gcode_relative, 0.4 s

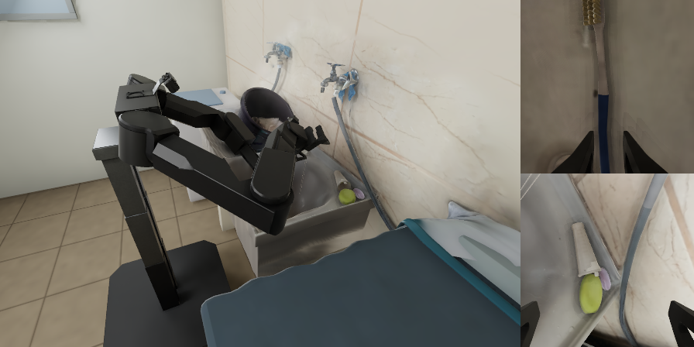R 532 -196 418, 82 12 -56, 55 -45 70, 99. L 423 -95 36, 11 -31 -95, -92 32 -21, 22. Camera 56 -855 855, 31 77 -56, 93 -37 0

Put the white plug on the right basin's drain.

T2 G91 G1 X-1.5 Y-1.4 Z-1.0 A0.1 B-0.4 C0.1 S23.9
